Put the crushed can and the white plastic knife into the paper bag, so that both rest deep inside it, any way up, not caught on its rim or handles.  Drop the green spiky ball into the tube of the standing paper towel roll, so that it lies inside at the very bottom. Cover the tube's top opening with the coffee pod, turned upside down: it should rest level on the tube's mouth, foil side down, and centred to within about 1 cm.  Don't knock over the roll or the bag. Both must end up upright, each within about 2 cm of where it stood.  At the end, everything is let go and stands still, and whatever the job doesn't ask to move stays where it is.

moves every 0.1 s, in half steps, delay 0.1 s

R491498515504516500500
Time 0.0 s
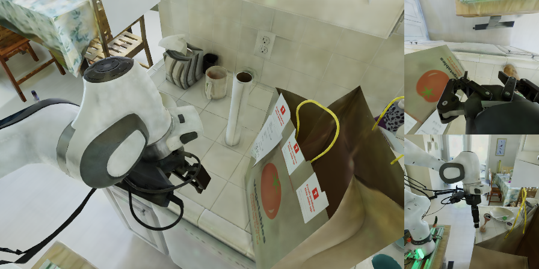C551 R493642327525597502414521547088e407560229

R482496532506532499500
R473492547509546499500
R470490558511554498500
R472488562512556500500
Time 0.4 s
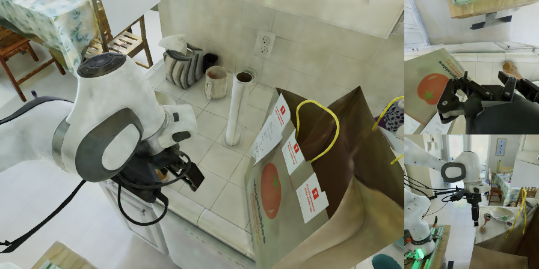C551 R490642330526596502422520559088e407560230

R476490560512558500500
R477494559511560503500
R477496559511560503500
R476498560511560503500
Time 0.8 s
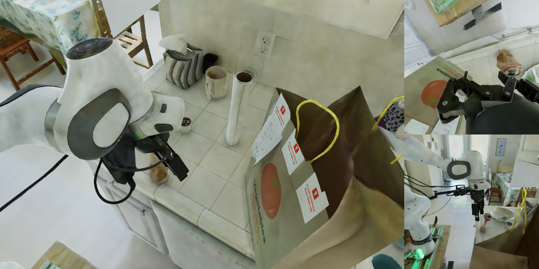C551 R484641339528596501444516582088e406558237

R475500558510560501500
R475502558510560501500
R475504558510560501500
R474508556511560503500
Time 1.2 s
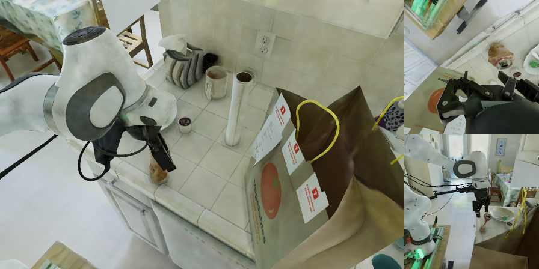C551 R481642346528596499466511593088e407557243

R474510556511560503500
R474514554509556504500
R478514549509550504500
R481512542508542505500
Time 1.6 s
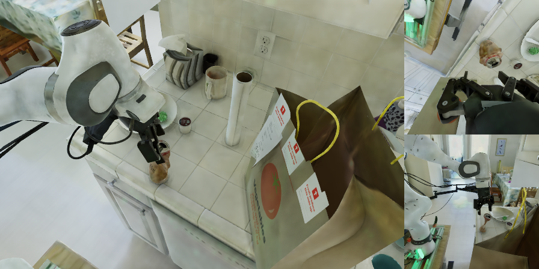C551 R476645354528596497496505600088e408555250

R488506531505530504500
R491504527505526504500
R493504523504522502500
R490504522504522502500
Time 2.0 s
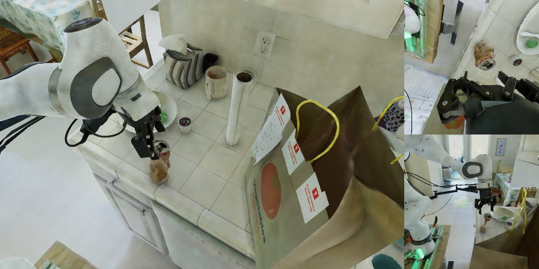C551 R475646357527596496508502600088e410554253

R490504522504522502500
R490504522504522502500
R491506524504522502500
R493504519502516503500
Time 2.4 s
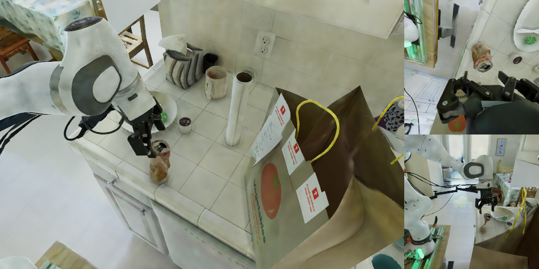C551 R473648360527596495517501599088e411554255

R495500515502512503500
R497498511502508503500
R499496510501506502500
R498494508
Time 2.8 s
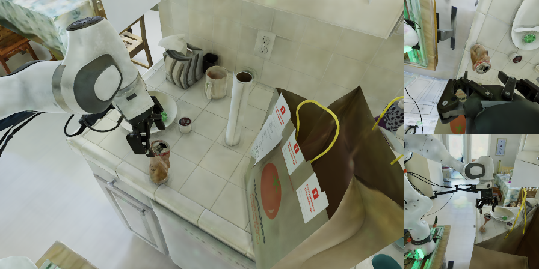C551 R473648361526596494521500598088e411554257

R498496508
R499496506
hold
hold
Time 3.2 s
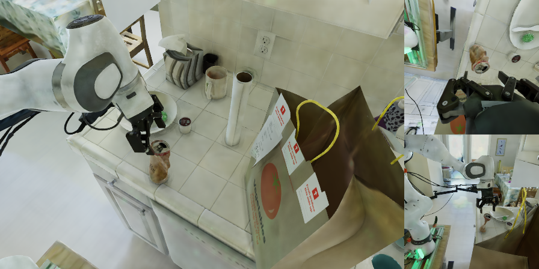C551 R473648362526596495523499597088e411554257

hold
R498500497
R498500497
hold
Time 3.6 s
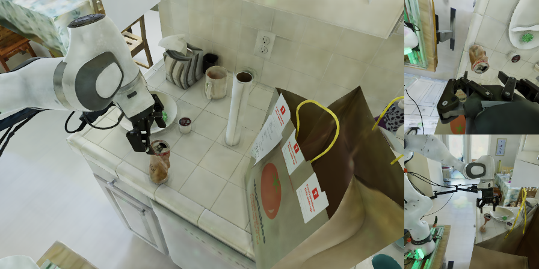C551 R473648362525597495523499597088e411554258

hold
hold
hold
R502520499500500500489
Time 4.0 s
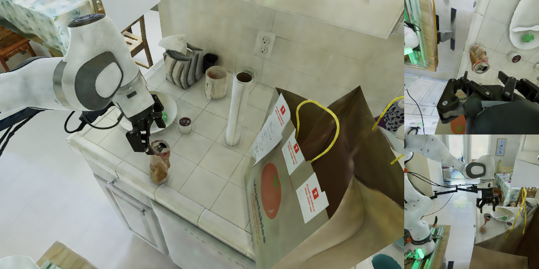C551 R473648362525597494523500597088e412554258

R503536501500500500489
R504548500500500500490
R507554500
R510544501
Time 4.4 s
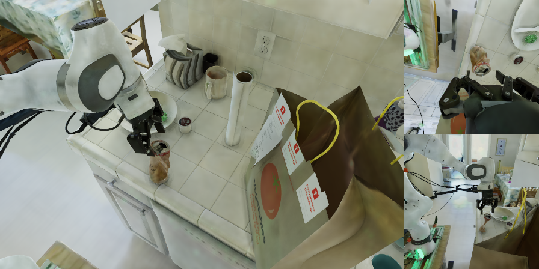C551 R472651362524597493524502597077e413554259

R513538502
R514532501504498495500
R516530499503496493500
R516528499503496493500
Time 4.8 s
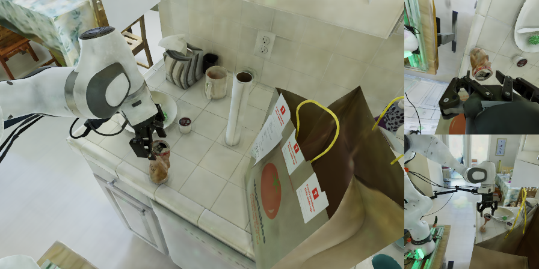C551 R472656362522597492524502597076e415553261

R516528499503496493500
R516528499503498493500
R515524498503498493500
R513518499503498493500
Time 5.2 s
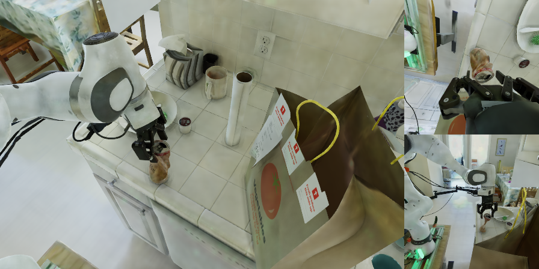C551 R473659362522597492525502597076e416553262

R512514500505496492500
R512510500504496491500
R512508500504496491500
R511508498502496492460
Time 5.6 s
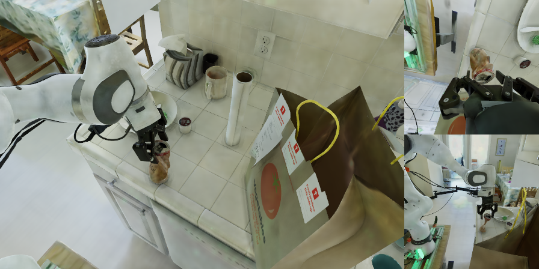C551 R473660362522597493524502597076e416553262

R510506496503498493460
R507504496502498496460
R503500498501500497460
R502496496501500497460
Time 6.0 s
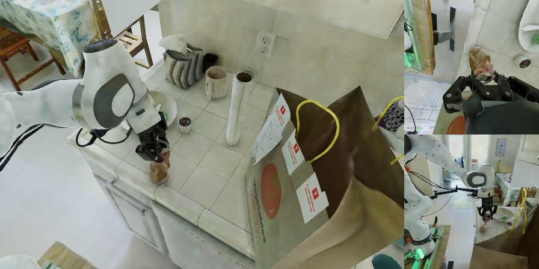C551 R474661362525597494523500597050e416553262

R501496497500500500460
R501496497500500500460
R499498498500500500460
hold
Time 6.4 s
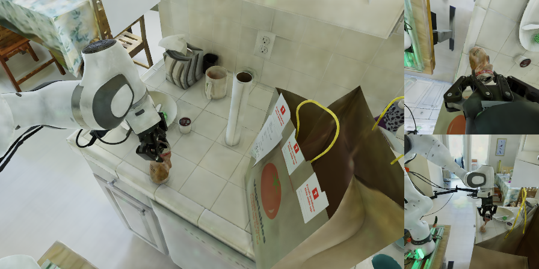C551 R474661362525597494523500597049e416553262

hold
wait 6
R500456500502496499490
R501412497503494498490
R500366496502490496490
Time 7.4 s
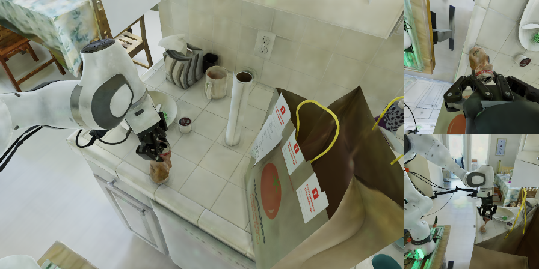C551 R475658362527596495523499597049e413554260

R494336494503488498490
R495326491503488498490
R499326491504486500490
R516334488504486500490
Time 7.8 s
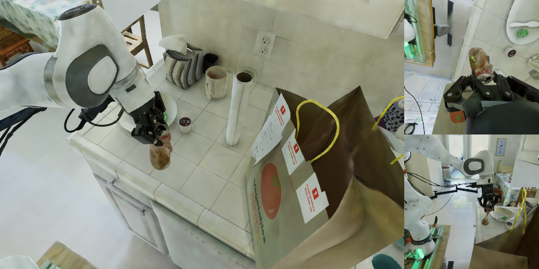C551 R476638361531595498519495598049e408555254

R529342487503486501490
R548352487503486501490
R564360486501486502490
R581366487500486500490
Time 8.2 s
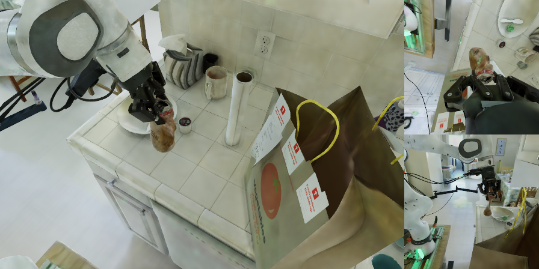C551 R481614359534594504514491599049e405556249

R597370485499486498490
R606372489500486496490
R612376492500486496490
R616378497498488497490
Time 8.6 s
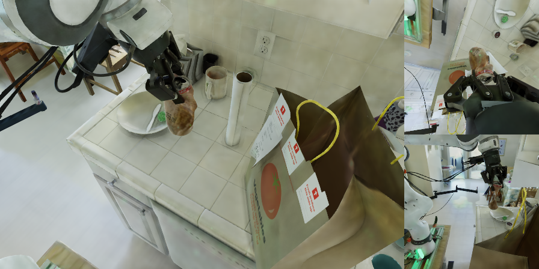C551 R494594356537592510508487599049e407556249

R617380498497488495490
R618380500497488495490
R619380502497488495490
R621378498497488495490
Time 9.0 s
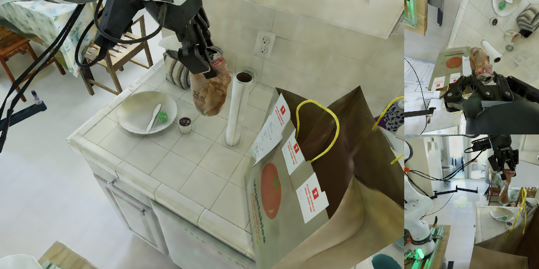C551 R511574354542590514501484599049e415554254

R623378497497488495490
R631390487496488493490
R640404479496488493490
R635432471496490493490
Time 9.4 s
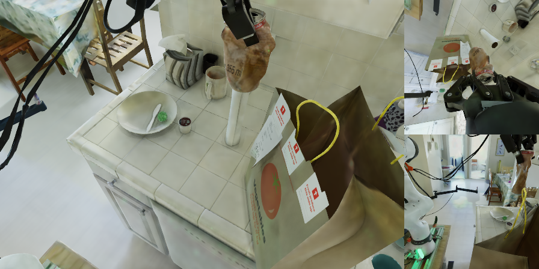C551 R527556351546587518496482598049e424552259

R624456465495490496490
R613472463495492496490
R586484475494492499490
R579490472497492499490
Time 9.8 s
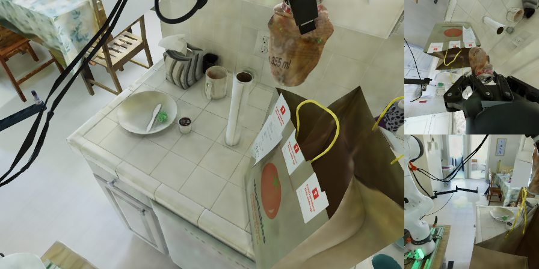C551 R541551345549585518493483598049e431552262

R579492468498490501490
R587494458498490501490
R576496467500492500490
R569524474499492506490
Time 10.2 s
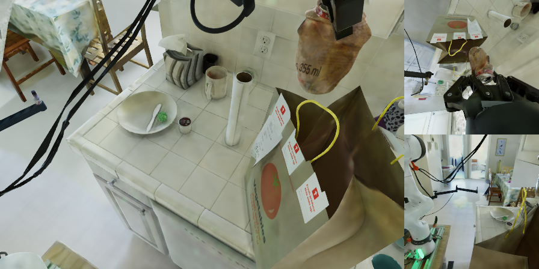C551 R551549337549585518491484598049e435552263

R562550483497492511490
R562572483495492515490
R552562489496492512490
R541574494495494515490
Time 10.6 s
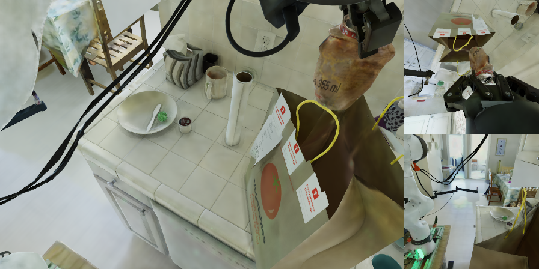C551 R557554334546587518490485598049e438553264

R531584500495494515490
R526598500494496518490
R522586498495496515490
R527588498495496515490
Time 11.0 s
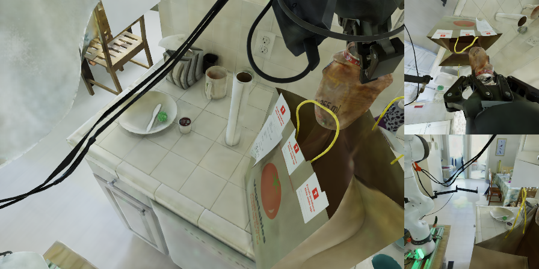C551 R561564333540591516490487599049e441553265

R531592497496494517490
R535600495496494517490
R532584499497494514490
R531586497497494514490
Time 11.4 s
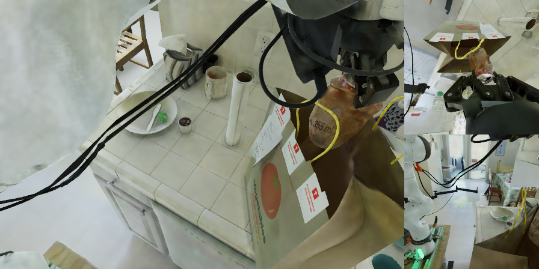C551 R564578331532594513491490599049e444554266

R527582498497494514490
R524580497497494514490
R524572497497494511490
R520564497497492511490
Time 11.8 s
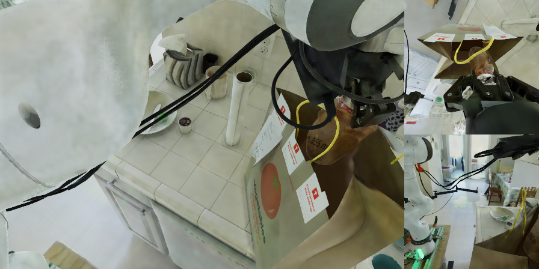C551 R566586330526596511491491599049e447554267

R515554498498492508490
R512546497498494508490
R511538498500494507490
R509536499500494507490
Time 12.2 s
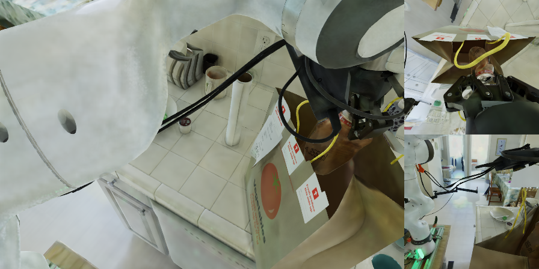C551 R567593329522597509490493599049e449555268

R509534499500494507490
R508536497500494507490
R508536497500496507490
R508530497501496506490
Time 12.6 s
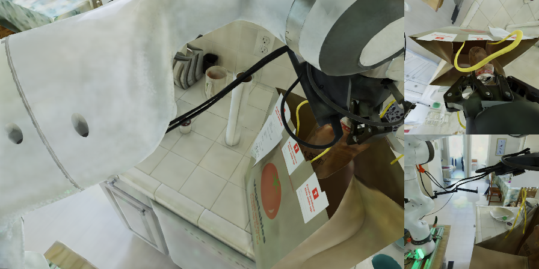C551 R567596329520598509489493599049e449555268

R507524500500496504490
R508518502500496504520
R507516503501496502520
R507516503501496502520
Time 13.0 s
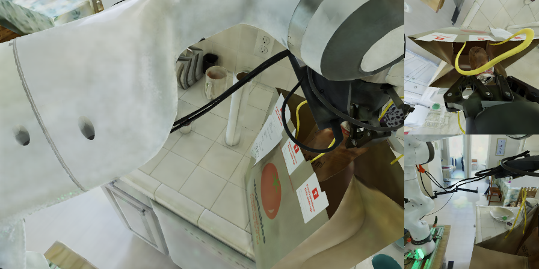C551 R567597328520598509489493599052e450555268

R507516503501496502513
R508514502
R508510502
R507506503
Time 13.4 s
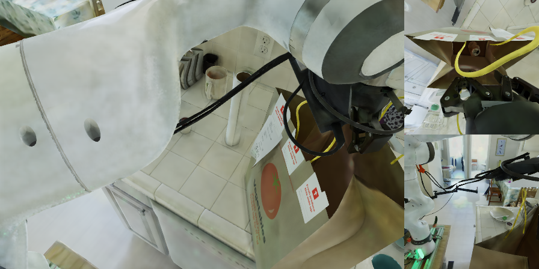C551 R567599328519598509487493599069e450555269

R504500502
hold
R498496501
hold
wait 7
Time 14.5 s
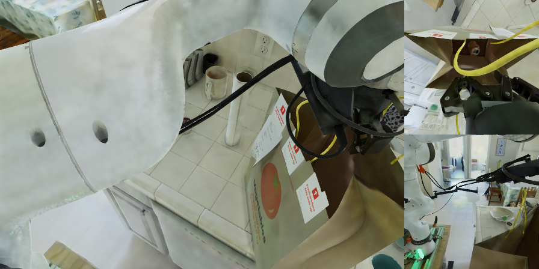C551 R568599329519598509487493599069e450555269

hold
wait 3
R499458510
R498414520498500497500
R478394551497502495500
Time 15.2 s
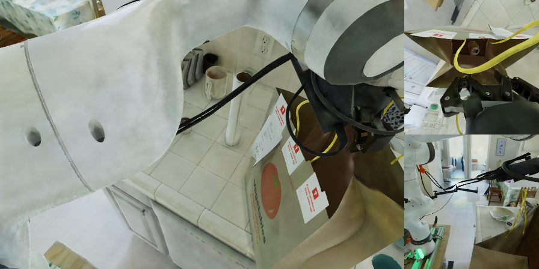C551 R568596329520598510487493599069e450555269

R462394582495504491500
R451422589494506490500
R451448584495508489500
R453466569497508488500
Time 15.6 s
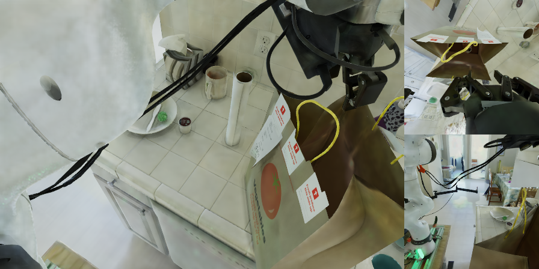C551 R560581341524596512485492598069e450556271

R471482537496508490500
R464500529494508494500
R456516527493510497500
R442530536493510500500
